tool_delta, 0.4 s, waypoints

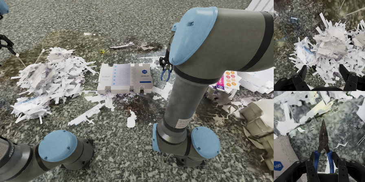R 221 668 646, 0 100 -1, 94 0 -34, 53. L -685 464 522, 0 100 0, 32 0 95, 88. Camera 744, 0 82 57, 100 0 0

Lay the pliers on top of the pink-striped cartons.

R501500469500501499459 L500499500500500500500
